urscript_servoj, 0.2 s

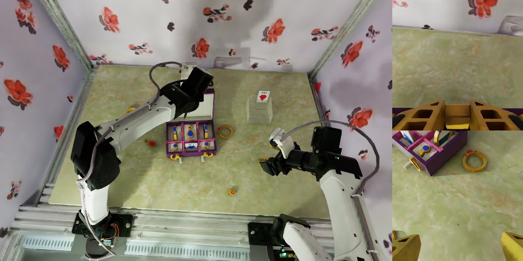R joints -13 61 45 -51 -39 -54, 242 -251 150, 44 54 -72, 77 -64 -1, 68. L joints -41 117 103 -32 -36 -31, 474 36 194, 81 10 -59, 12 -99 0, 20. Camera -21 -15 784, 47 2 -88, 6 -100 1
servoj([-0.2187, 1.0676, 0.7941, -0.8876, -0.6789, -0.9475]) # right
rq_move(84) # right
servoj([-0.7172, 2.0403, 1.7977, -0.5554, -0.6267, -0.5477]) # left
rq_move(205) # left

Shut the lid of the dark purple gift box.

servoj([-0.7240, 2.0319, 1.7931, -0.5714, -0.6260, -0.5568]) # left
rq_move(210) # left
